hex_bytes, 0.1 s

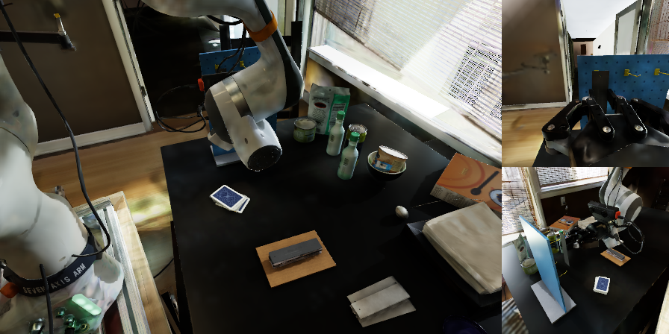R -85 323 726, -30 0 95, 95 0 30, 31. Camera 626, -2 65 76, 100 2 0

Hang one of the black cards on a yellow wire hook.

8027FF80A800800800FFF
